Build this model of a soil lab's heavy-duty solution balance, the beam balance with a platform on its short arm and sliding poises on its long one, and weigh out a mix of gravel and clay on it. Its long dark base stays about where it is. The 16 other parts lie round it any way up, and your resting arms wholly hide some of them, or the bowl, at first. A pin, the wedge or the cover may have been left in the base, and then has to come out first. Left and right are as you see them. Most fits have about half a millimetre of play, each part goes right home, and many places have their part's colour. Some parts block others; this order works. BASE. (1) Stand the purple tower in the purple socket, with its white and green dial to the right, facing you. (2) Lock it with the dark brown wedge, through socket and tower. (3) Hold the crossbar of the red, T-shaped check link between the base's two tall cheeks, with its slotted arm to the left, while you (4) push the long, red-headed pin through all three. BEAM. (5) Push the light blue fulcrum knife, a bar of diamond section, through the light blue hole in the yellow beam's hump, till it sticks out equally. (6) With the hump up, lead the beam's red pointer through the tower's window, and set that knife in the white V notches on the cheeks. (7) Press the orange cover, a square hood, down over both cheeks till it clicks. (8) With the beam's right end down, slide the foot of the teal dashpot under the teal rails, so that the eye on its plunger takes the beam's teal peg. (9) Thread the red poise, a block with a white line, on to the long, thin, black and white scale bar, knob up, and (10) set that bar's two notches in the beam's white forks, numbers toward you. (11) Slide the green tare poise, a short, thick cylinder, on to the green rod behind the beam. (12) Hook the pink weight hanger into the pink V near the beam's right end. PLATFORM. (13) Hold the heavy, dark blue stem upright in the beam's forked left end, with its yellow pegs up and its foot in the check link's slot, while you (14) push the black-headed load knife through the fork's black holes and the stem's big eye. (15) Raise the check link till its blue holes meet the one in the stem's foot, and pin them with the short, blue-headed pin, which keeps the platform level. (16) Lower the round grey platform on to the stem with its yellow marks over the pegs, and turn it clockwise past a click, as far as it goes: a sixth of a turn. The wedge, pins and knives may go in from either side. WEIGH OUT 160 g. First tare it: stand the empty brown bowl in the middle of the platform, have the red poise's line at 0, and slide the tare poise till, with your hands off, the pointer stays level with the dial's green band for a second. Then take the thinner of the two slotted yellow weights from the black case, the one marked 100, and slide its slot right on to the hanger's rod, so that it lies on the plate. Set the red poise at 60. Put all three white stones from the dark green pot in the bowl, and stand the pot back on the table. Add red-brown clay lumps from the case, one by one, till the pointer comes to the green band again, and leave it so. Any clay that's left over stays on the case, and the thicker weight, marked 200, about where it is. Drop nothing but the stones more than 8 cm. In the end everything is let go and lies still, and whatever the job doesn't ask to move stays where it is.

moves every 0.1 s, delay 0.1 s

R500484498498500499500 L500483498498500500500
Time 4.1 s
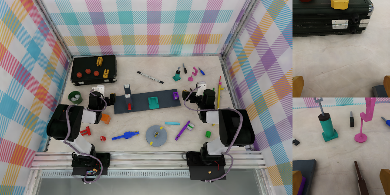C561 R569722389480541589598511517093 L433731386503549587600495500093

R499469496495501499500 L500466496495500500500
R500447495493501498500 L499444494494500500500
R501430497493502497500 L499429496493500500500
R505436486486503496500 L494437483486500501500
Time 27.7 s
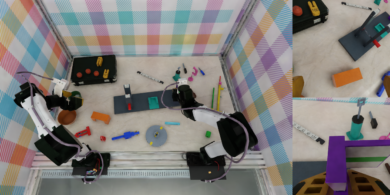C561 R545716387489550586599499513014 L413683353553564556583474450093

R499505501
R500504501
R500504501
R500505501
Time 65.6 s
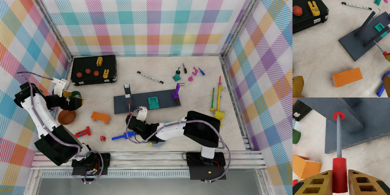C561 R475726345450552569578562509016 L413683353553564556583474450093

R506502477497494496490
R506501479497494496490
R505502481497494496490
R505502483497494496490
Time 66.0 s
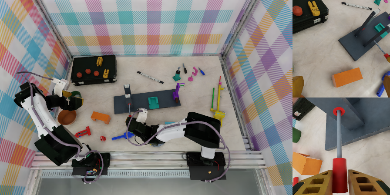C561 R475725343450552569577563508016 L413683353553564556583474450093

R505502483497494496490
R505502483497494496490
R504502486497494496490
R504503493498497496490
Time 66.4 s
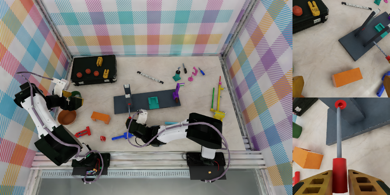C561 R474725338446554564577563511016 L413683353553564556583474450093

R508504502500500496490
R508504505501502496490
R506502505501502498490
R503498505
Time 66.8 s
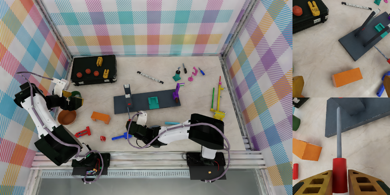C561 R475726336447557563579561512016 L413683353553564556583474450093

R501497504
R501497504
R501498504
R501498504
R501498504
R501498503
R500498502
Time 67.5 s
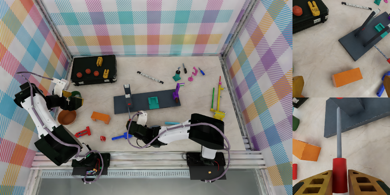C561 R475726337447557563579560512016 L413683353553564556583474450093

R500498501
hold
hold
hold
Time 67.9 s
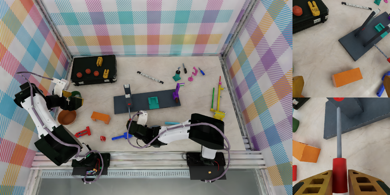C561 R476726337448557564579560511016 L413683353553564556583474450093

L499503498497495498460
L497507495494490497460
L496512492491484496475
L494514490490480496494
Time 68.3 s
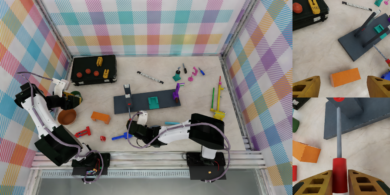C561 R476726337448556564579560511016 L414685352553564556584468457051

L490514490489477497500
L487515490488476497500
L486516491488475497500
L486517491488475496500
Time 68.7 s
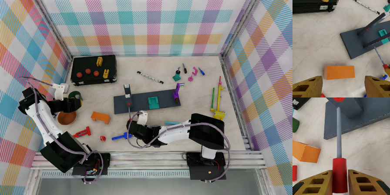C561 R476726337448556564579560511016 L413688349546567558588460476048

L485517491488475496500
L485516491488474497500
L485517491487474497500
L485517490487474497500
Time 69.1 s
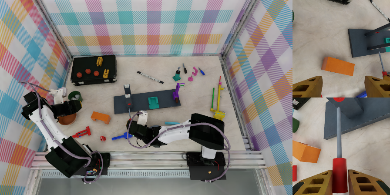C561 R476726337448556564579560511016 L412693345537573558588452505048

L484517490487474497500
L484517490487474497500
L484517490488474498500
L484517490488474498500
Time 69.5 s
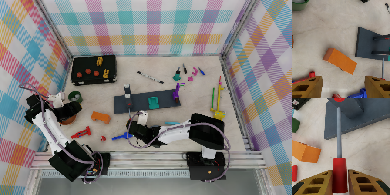C561 R476726337448556564579560511016 L410697342530578555581449528048

L484517490488474499500
L484517490487474498500
L484517489487474498500
L484517489487474499500
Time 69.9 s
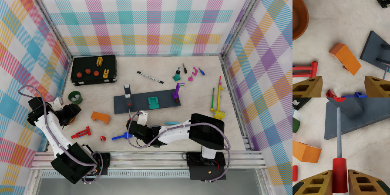C561 R476726337448556564579560511016 L408702339522583551569450552048

L485517488488475499500
L485516488488475499500
L485516488488475499500
L485516489487475499500
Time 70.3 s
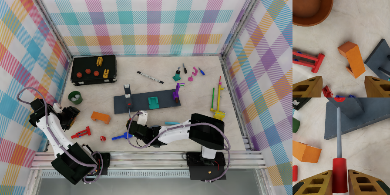C561 R476726337448556564579560511016 L407706335517588544551454573048

L485517488487475499500
L485518487486474499500
L485520487486474498500
L485520486485474498500
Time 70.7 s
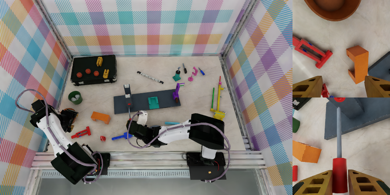C561 R476726337448556564579560511016 L404711332512593535527463589048

L485520486485475498500
L485519486485475498500
L486520485485475498500
L486520484485475498500
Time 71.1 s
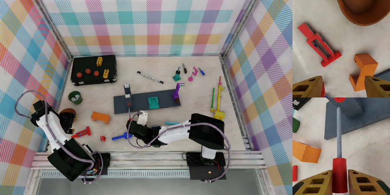C561 R476726337448556564579560511016 L403715329512596527508472596048

L486520483485474498500
L486519483485474498500
L487519482484474498500
L487519482484475498500
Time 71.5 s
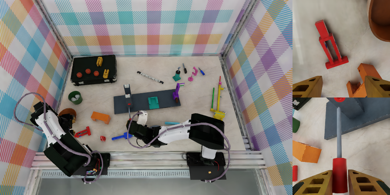C561 R476726337448556564579560511016 L401719326513597518484485597048

L489515485487482500500
L491515488490487502500
L493515490493492503500
L494516491494494503500
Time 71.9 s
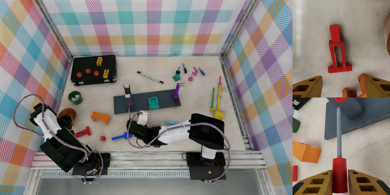C561 R476726337448556564579560511016 L400723324515598511468494594048

L494515492494495503500
L493515493494496503500
L493515493494496503500
L494515493494497503500
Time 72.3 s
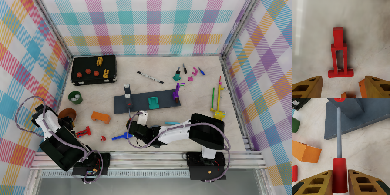C561 R476726337448556564579560511016 L400726324515598510464496593048

L495512493495498503500
L495508493495498503500
L494506493495499503500
L495506493495499503500
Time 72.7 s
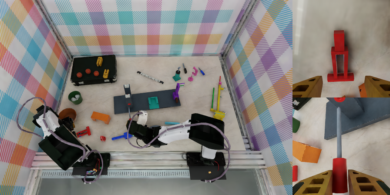C561 R476726337448556564579560511016 L400728324515598510462497592048

L495506493495499503500
L495505493496499503500
L496505493496499502500
L498503495497500502500
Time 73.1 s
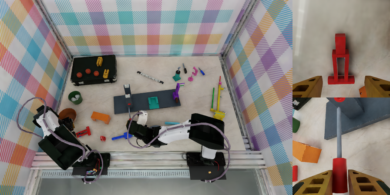C561 R476726337448556564579560511016 L399729323513599507461498592048

L498502497
hold
hold
hold
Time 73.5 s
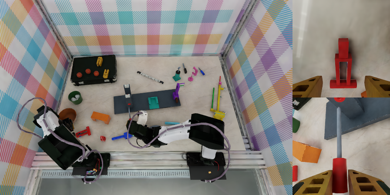C561 R476726337448556564579560511016 L398730322512599506461500592048

hold
L502508501
L503515502
L503514502
L501513504501500499500
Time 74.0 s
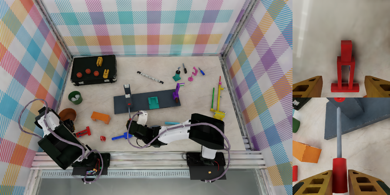C561 R476726337448556564579560511016 L399732321513599505461501592048

L499511506
L500512505
L501511505
L501506506
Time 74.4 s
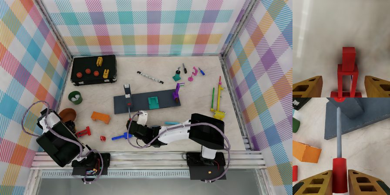C561 R476726337448556564579560511016 L399737321513599504460502592048

L501506506
L502506505
L503508504
L503508504
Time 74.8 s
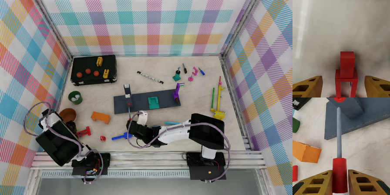C561 R476726337448556564579560511016 L399739322513599505460501592048

L502505505
L501503505
L501501504
L502500503
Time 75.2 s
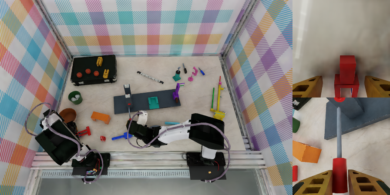C561 R476726337448556564579560511016 L399741322513599505460501592048

L503500503
L503500503
L503500502
L502500502
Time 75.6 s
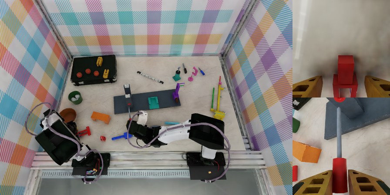C561 R476726337448556564579560511016 L399741322512599505461500592048

hold
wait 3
L501500501501499500460
L501500501501499500460
L500500500501500500473
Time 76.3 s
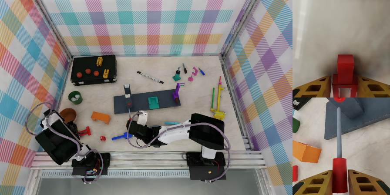C561 R476726337448556564579560511016 L400741322513599505460500592026

L500499500500500500475
L500499500500500500475
L500499500500500500475
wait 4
L500497500
L500495500
L500492500
L500488500
L500480500
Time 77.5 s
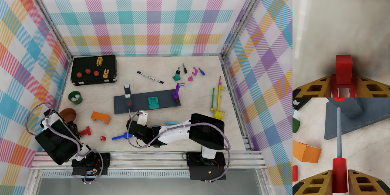C561 R476726337448556564579560511016 L400741322513599505460500592026

L500473501
L499461511501504500490
L500453519501507500490
L505449532502511499490
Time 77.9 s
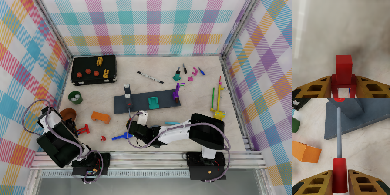C561 R476726337448556564579560511016 L399733325511599507463498593026

L510450538501513497490
L522465533499511493490
L530478526497508491490
L536486520496505490490
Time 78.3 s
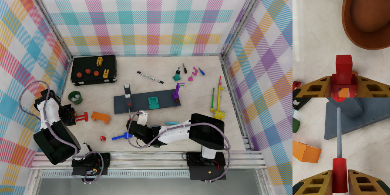C561 R476726337448556564579560511016 L402719340513599511479492597026

L537489521497503489490
L535491525498502490490
L535493526499502490490
L536495527499502490490
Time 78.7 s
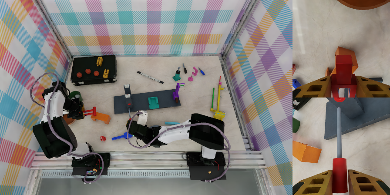C561 R476726337448556564579560511016 L413717347522597508485495599026

L536497529500502490490
L535498531500502490490
L533504533501501489490
L532509535503499489490
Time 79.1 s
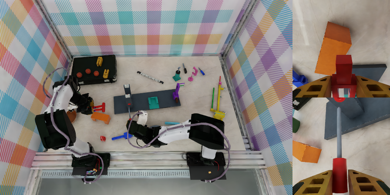C561 R476726337448556564579560511016 L425718354531595504490500600026

L530512535503499489490
L530516534504498489490
L529519534504497489490
L523516530504496491490
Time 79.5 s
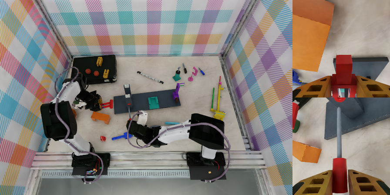C561 R476726337448556564579560511016 L434723361541591503491501600026

L521517525503496492490
L519516521502496492490
L516514516501497493490
L516512513501498494490
